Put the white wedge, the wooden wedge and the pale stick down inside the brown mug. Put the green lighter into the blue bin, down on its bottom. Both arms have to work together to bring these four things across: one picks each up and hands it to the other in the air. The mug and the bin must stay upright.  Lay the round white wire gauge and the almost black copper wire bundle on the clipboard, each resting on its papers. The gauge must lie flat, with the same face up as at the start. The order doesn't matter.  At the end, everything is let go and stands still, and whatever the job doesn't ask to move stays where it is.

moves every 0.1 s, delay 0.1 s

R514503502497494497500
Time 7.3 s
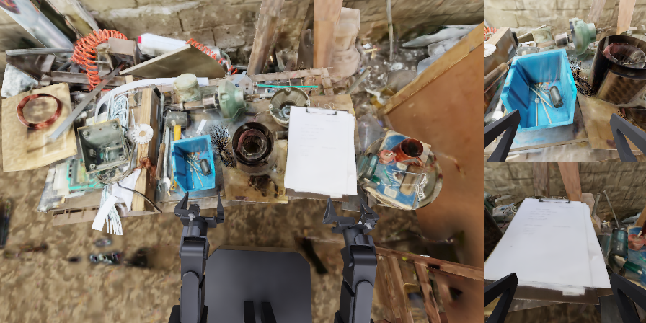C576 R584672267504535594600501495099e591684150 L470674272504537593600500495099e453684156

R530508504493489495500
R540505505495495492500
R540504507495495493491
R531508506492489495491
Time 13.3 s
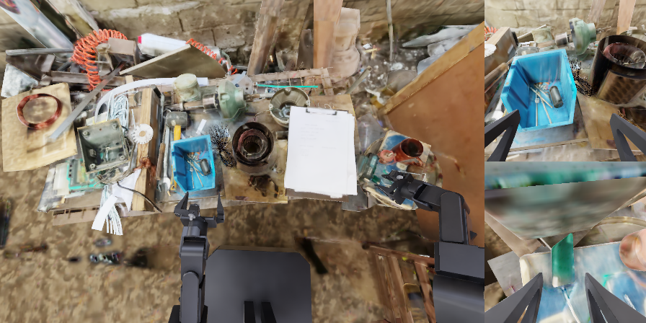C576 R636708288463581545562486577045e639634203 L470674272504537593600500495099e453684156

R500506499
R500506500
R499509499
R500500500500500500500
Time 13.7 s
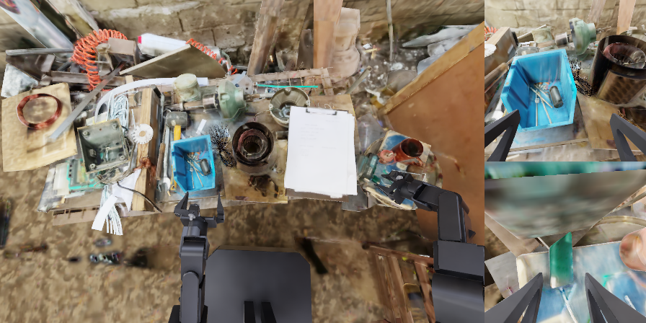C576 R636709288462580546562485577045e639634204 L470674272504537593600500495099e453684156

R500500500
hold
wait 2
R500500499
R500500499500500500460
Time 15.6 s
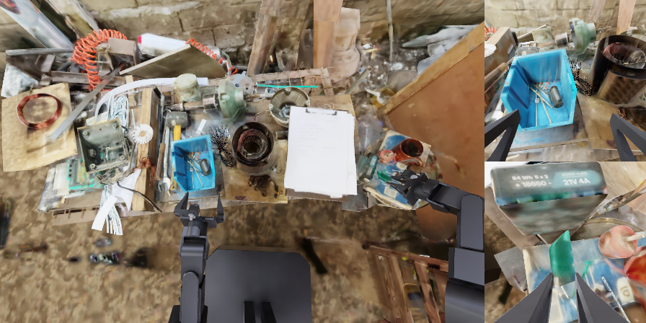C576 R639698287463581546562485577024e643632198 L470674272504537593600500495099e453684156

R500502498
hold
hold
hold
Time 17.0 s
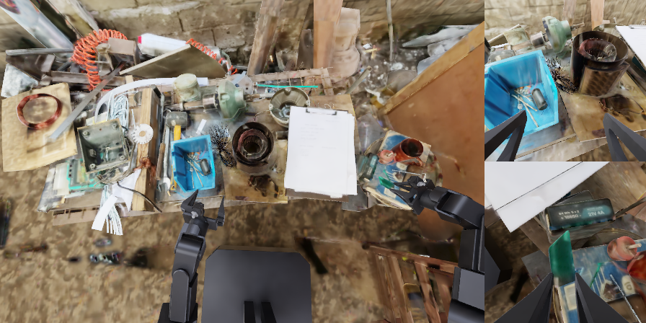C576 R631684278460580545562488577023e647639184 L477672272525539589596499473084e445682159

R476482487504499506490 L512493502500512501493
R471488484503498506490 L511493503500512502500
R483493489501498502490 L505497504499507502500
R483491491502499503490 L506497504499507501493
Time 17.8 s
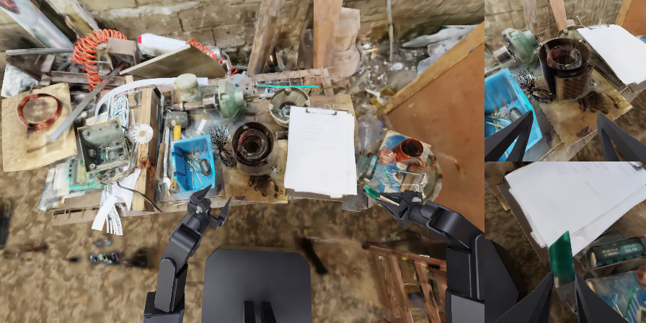C576 R612675269447569549563494578023e647644172 L485666272549539578585500447070e434677169

R470490493502500507490 L511498501498510501492
R462492489503498508490 L510495505500511502500
R471495493502497506490 L506496505500507501500
R471494497502496505490 L505500504499507501493
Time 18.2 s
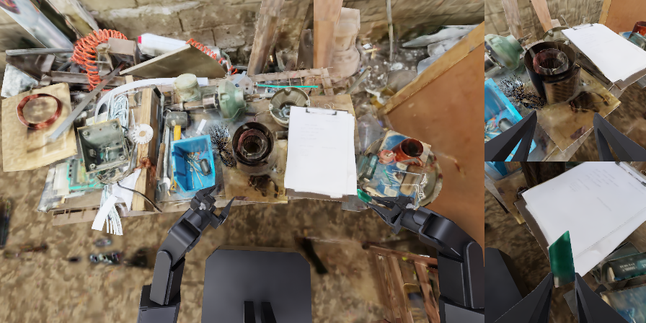C576 R602672265441564550563496578023e646647169 L490664273559540570577500436062e431675174

R468492499502496504490 L511498501499511501493
R457491498502495505490 L510496505499511502500
R454493500502492503490 L511495505500511502500
R455492502503490502490 L511498505501511504500
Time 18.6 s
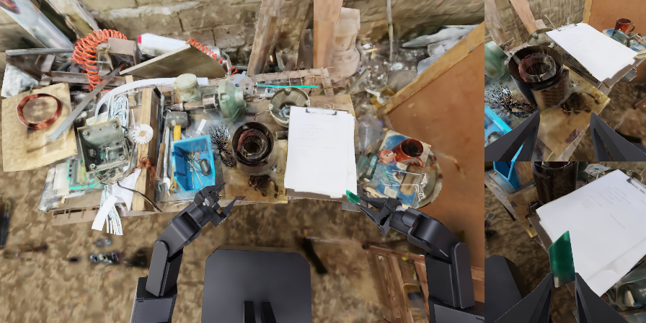C576 R591670265436560549560498580023e643651170 L494662273568541560566500425055e428672180

R457490506503490501490 L511499504500511504500
R471489507503494500490 L506498504500506503500
R471491508503494500490 L506499504501506503495
R466492508503492500490 L510499501501509504495
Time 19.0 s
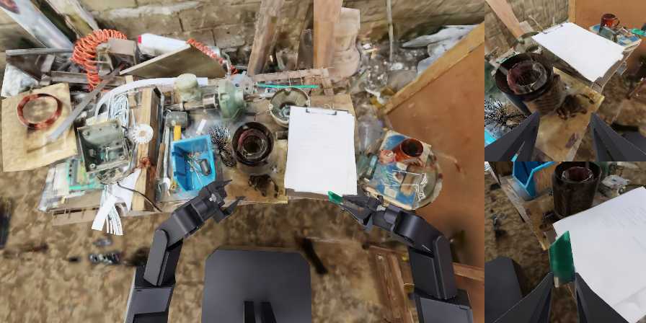C576 R578668265431558543551497586023e639654176 L499661273574543552556504417054e426668188

R457490512504490501490 L511497505501510504500
R471493509502494501490 L506496505501507502500
R473494509501494500490 L506499505500506503500
R469495510501493499490 L509501502500509504500
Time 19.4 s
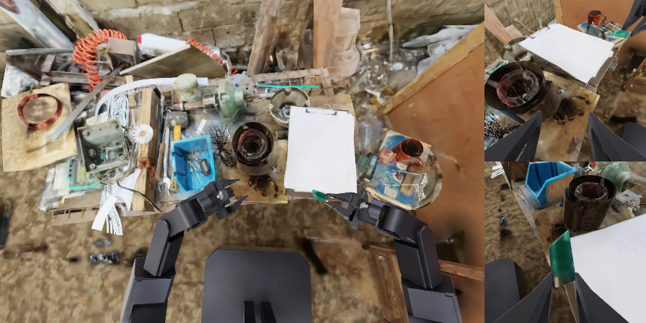C576 R566666267427557538542494590023e634656184 L503659274578545543545508411051e426665194

R459491514503491500490 L513497504501511504500
R471495510502494500490 L506498505501506503500
R475497510501495500490 L506499505501506503500
R470497511501494499490 L510500502501509504500
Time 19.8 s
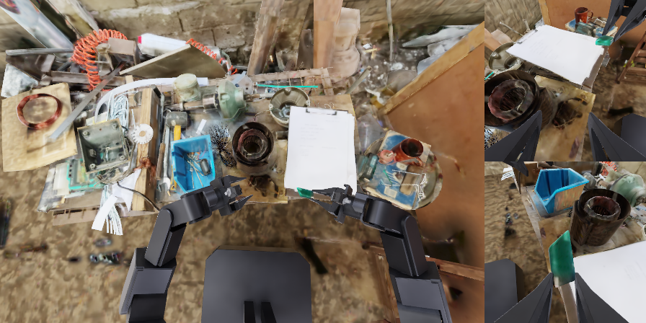C576 R554664270424556533534491594023e628656193 L507658274581548534533511406051e426661201

R460492514502492500490 L513496506501510504500
R471493510502494500490 L508496505500507502500
R477496510501495500490 L507499504500506502493
R476498509501494499490 L509501502500507503493
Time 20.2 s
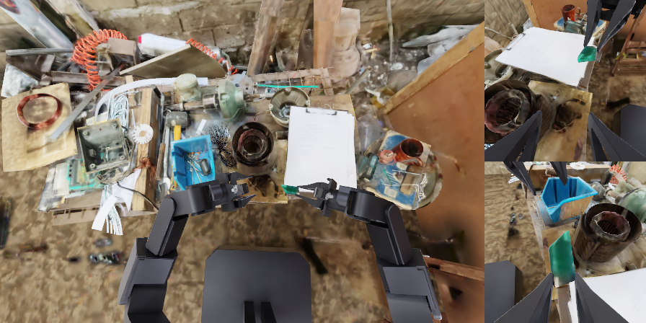C576 R543662272421555528526489596023e622656201 L510657275582551525521514403049e426657208

R471495510501494500490 L510498504500507503500
R475494509501495500490 L510496504501506502500
R483497508501497499490 L508499503500505501500
R487498507501497499490 L507500501500504501500
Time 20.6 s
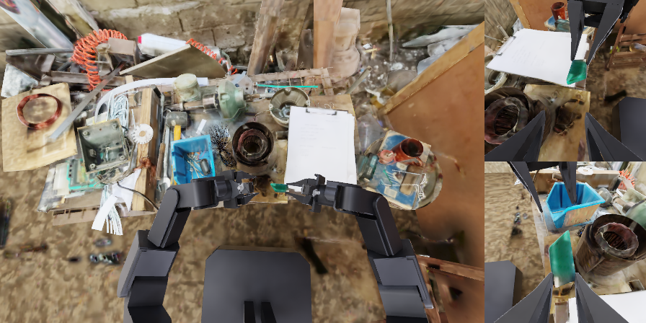C576 R535661274420555523519488597023e617656206 L513657275582554518511516402043e428654213

R490497505 L508499502500504501500
R494498505 L509497502501506502500
R497498504 L510497502500506502500
R497498504 L510497503500506502500
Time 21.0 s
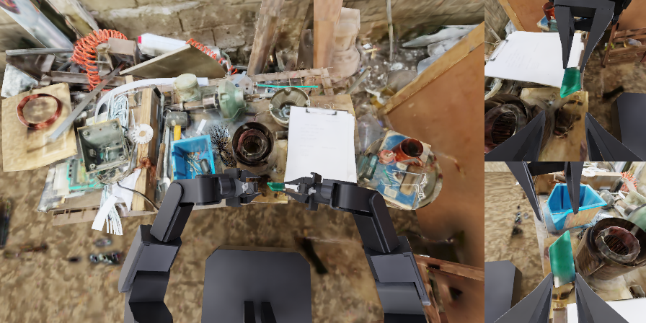C576 R533661275419555522518487598023e616655208 L515656275582555513504517402043e429652217

R497498504 L510499502500506502500
R497498504 L509498503500505501500
R497498503 L506499502
R497499501 L503500501
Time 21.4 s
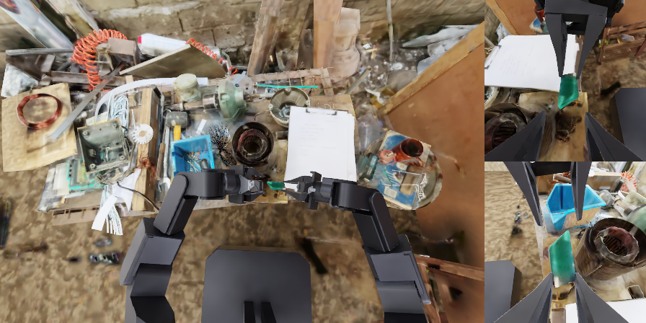C576 R532660276420555522517487598023e615655209 L518656276582557507497518402043e431649221

L502500500
L502500500
L502500500
L502500500
L502499500
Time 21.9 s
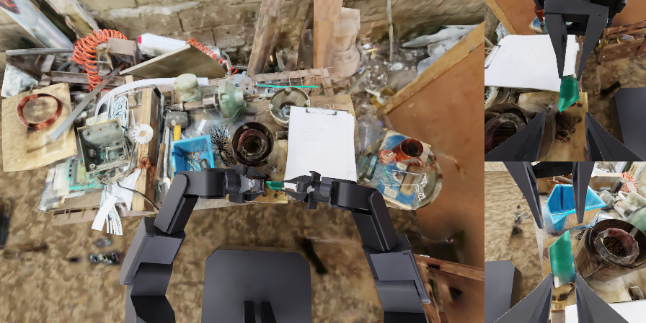C576 R532660276420555521517487598023e615654209 L518656276582557507496517402043e432648221

hold
hold
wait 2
L508502499
L514503499
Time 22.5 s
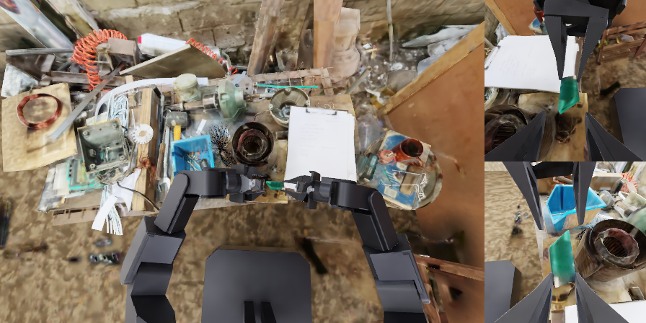C576 R532660276420555521517487598023e615654209 L519656276582557507496517402043e432648222

L516504497
L508504498
L505505498
L505505499
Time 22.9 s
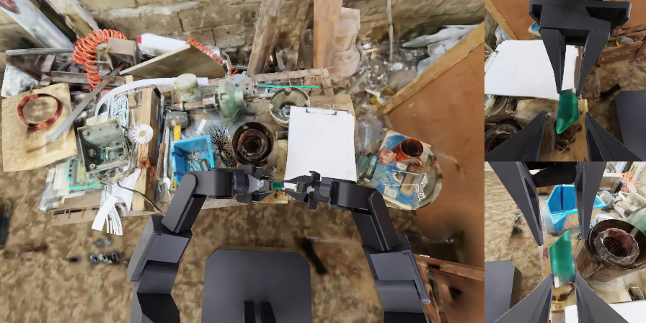C576 R532660276420555521517487598023e615654209 L524656276582557507496518402043e436650223

L508504498
L508505498
L507505498
L507505498
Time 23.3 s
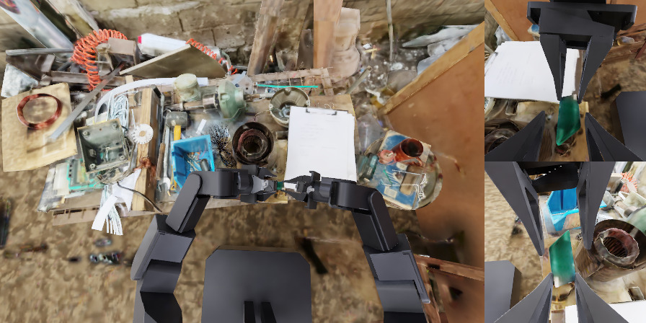C576 R532660276420555521517487598023e615654209 L527656276582557507496518402043e437650223

L504505498
L501505498
L499505499
L499505499500500501460
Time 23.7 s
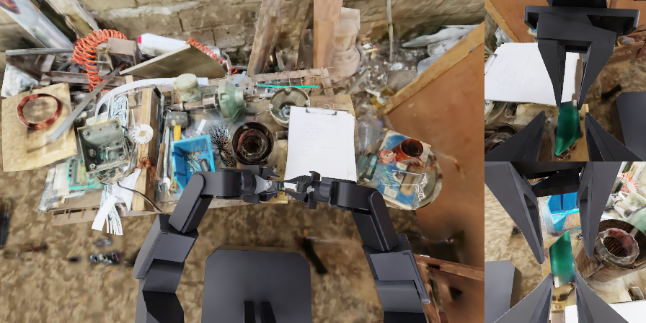C576 R532660276420555521517487598023e615654209 L528656276582557507495518402043e439651223

L499505499500500501460
L499504499500499501472
R499501496 L498502502500498500491
R499500496 L497500500
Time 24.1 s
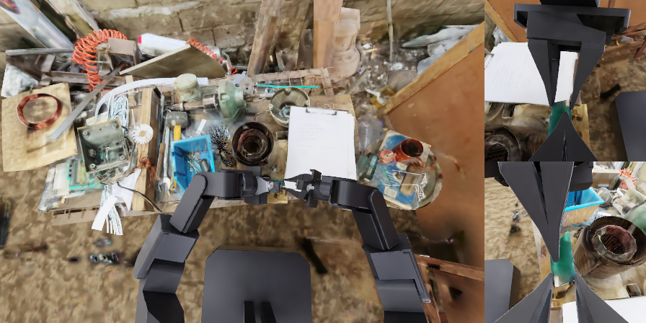C576 R533661277421557522518487597023e615654210 L529657275582557506495518402000e439651223

R499500497 L497501500
R499499498 L498502499
R499499498
hold
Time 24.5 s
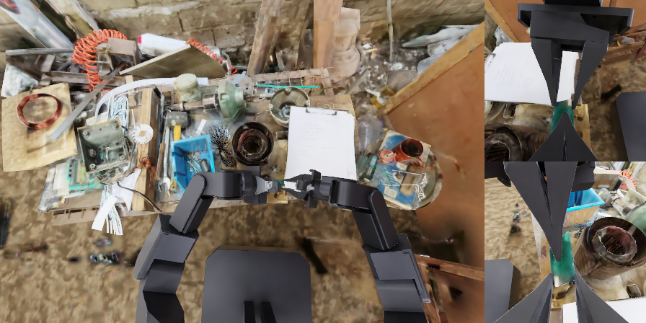C576 R532661277421557522518486598023e615654210 L529657275582557507495518402000e439651223

hold
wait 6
L500500500500500500540
L500500500500500500540
R501500502 L500500500500501500530
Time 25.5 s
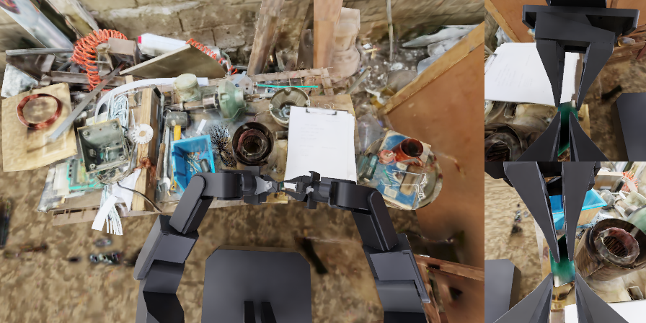C576 R532661276420556521516486598023e615654210 L529657275582556507496518402019e439651223

R502501503 L501501499500501500510
R503501503
R502502503 L500498501
R502502502
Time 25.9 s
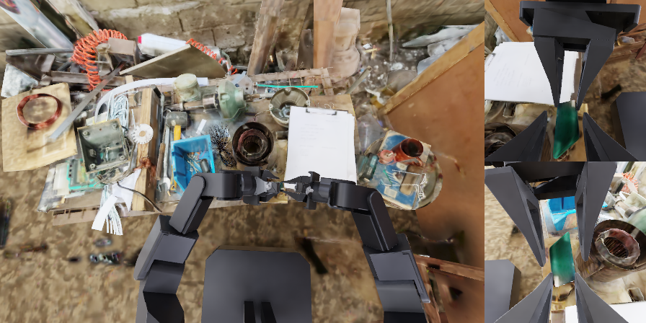C576 R531661275420556521516486598023e615654210 L528657275582557507495518402039e439652223

R502501501 L499501502
L499503503
L498503503
L499500503
L499498502
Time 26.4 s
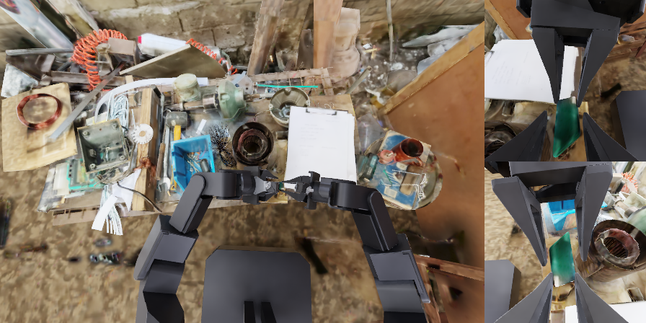C576 R532660275420556521516486598023e615654209 L528659276582558507495518402039e439652223

L499498502
L499497502
L499498502
L499498501
hold
L500499500500500500460
L501499500500500500461
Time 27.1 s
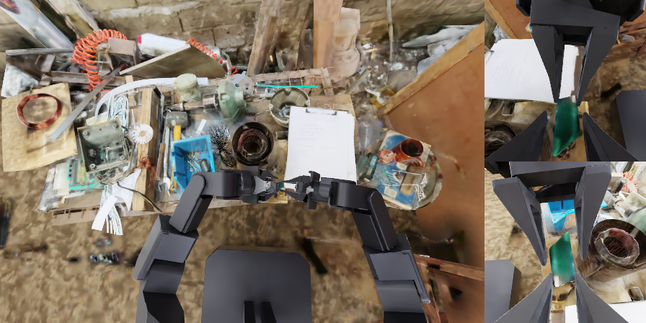C576 R532661276420556521517487598023e615654209 L528659276581558506495518402032e439652223

L500499501500500500476
L500499500500500500477
L500500500500500500476
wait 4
R499500500500500500519
R499500500500500500519
R500500499500500500516
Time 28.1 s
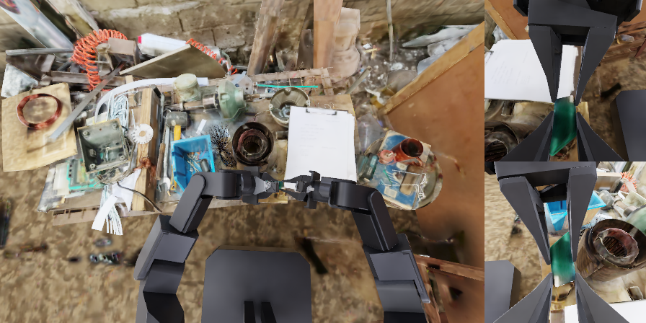C576 R532661276420556521517487598031e615654209 L528659275582558506495518402024e439652223

hold
hold
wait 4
R507503501 L487493500
R515505501 L474486500
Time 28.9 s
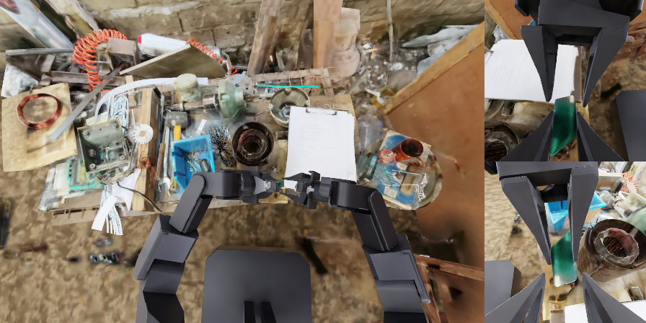C576 R532660276420555521516486598040e615654209 L528659275582557505495517402024e438651222

R518506501 L469486503
R523507504 L469487504501494502490
R520506502 L473490503500490500490
R514503501500499507500 L475497500500487500490
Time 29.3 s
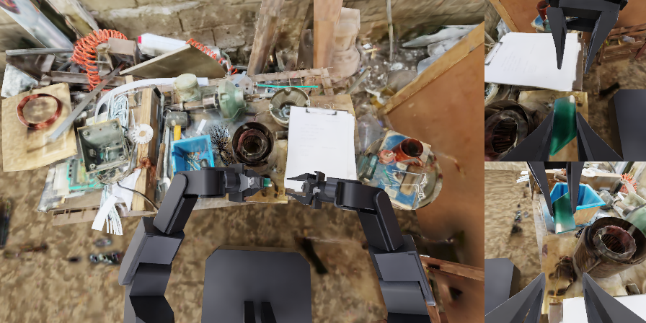C576 R536661276419555521516485598040e618654208 L517655277581558510501516401024e430648220

R509501500501497513500 L474504501498483500490
R507504502500497514494 L478507499498483500490
R502502501500496515494 L479505500498483500490
R497498502500496516493 L477504501498483500490
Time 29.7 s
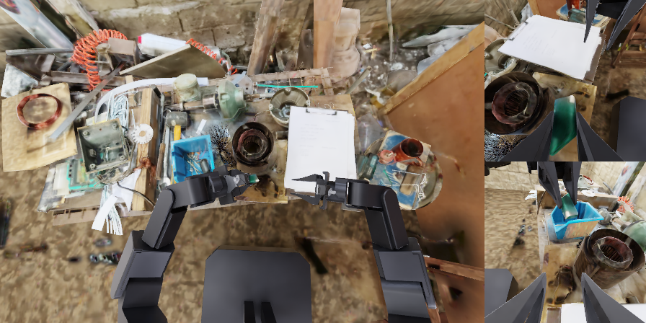C576 R539659275409539517511484598035e618655206 L507656280576559528526511404024e424652211

R493496500500496516500 L476505501499483500490
R493496500500496516495 L477505501499483500490
R494496500500496516500e488506502 L478506501498483500490
R493494501500496518494e490503504 L478504502498483500490
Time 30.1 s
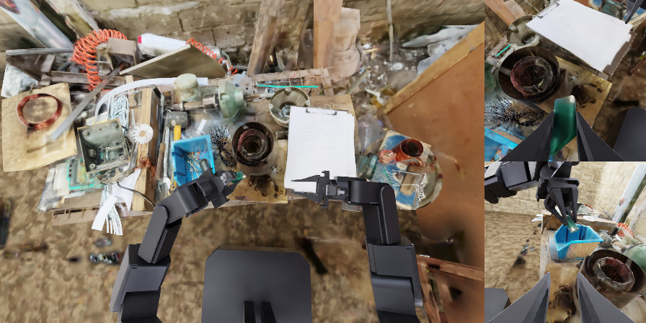C576 R537655275402517510507482598028e612659207 L497660282566560544551508414024e422658203

R495497500501494515500 L478504501498482500490
R495496502500497509500 L479504501498482499490
R495494504499500504500 L480505500498483499490
R500497502e514489503 L482505502498483499490
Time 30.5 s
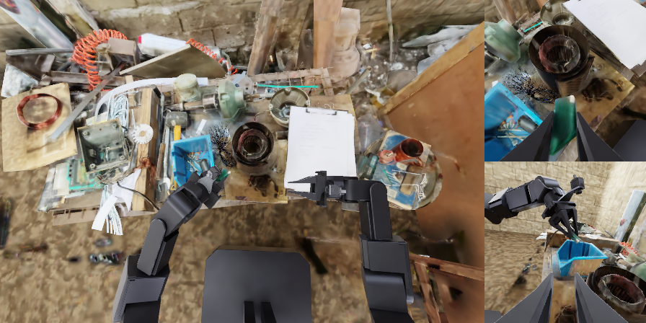C576 R535655274400502504504482598022e609660207 L486663285550564558573505432024e422662196

R500497502e518486504 L483504502498483499490
R504504498500499496500 L482504502498483499490
R505499500 L482505502498483499490
R501495502e514487504 L482506502498483499490
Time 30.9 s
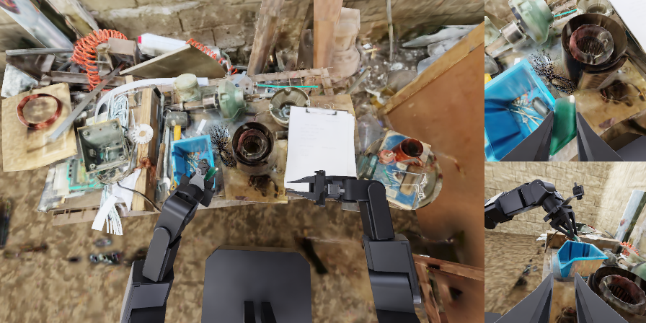C576 R535655274400501504504484599022e612657208 L476666287532567567589503454024e425666192

R500498501e517484505 L485507502498483498490
R502504497501499496500 L486508502498482499490
L487510502498483499490
R498499499 L486516504497484499490
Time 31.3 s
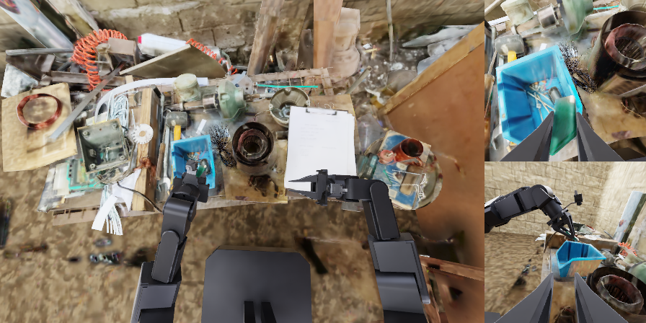C576 R536654275400501505505483598022e616654209 L468669289513569572598502480024e431670190

Re511488504 L481522506495483500490
Re513487504 L483531507494486501490e508503503
R503502500 L487534509495490502490e506501504
R500498502 L488537509494492504490
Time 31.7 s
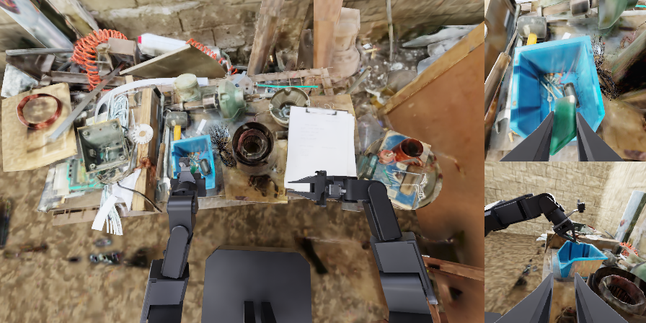C576 R535655274400501504504483598022e618652210 L460678291497572569600503502024e436673191

R499498501 L496525504495495501490
R498498501 L500524506496495501490
Re507490504 L497526510497493503490
Re508489504 L498534510495493502490
